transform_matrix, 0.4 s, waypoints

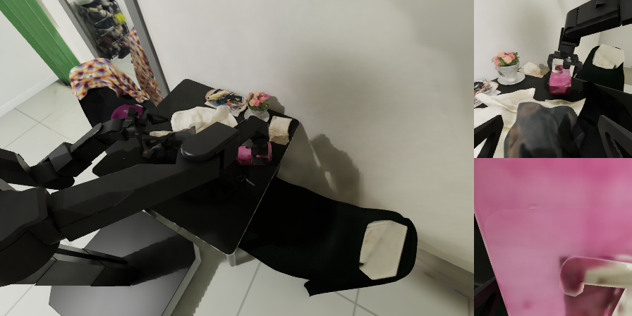R 604 -417 56, 14 3 -99, 87 47 13, 100. L 441 -79 187, 54 -84 -9, -84 -54 0, 96. Camera 129 -572 805, 46 25 -85, 48 -88 0
right matrix: -0.470 0.872 0.136 0.604 0.882 0.471 0.028 -0.417 -0.040 0.133 -0.990 0.056; gripper: 0.100
left matrix: 0.049 -0.841 0.539 0.441 -0.074 -0.541 -0.838 -0.079 0.996 0.001 -0.088 0.187; gripper: 0.096

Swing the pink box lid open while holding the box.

right matrix: -0.462 0.872 0.159 0.611 0.886 0.462 0.038 -0.420 -0.041 0.158 -0.987 0.058; gripper: 0.099
left matrix: 0.048 -0.841 0.539 0.441 -0.075 -0.541 -0.838 -0.078 0.996 0.000 -0.089 0.187
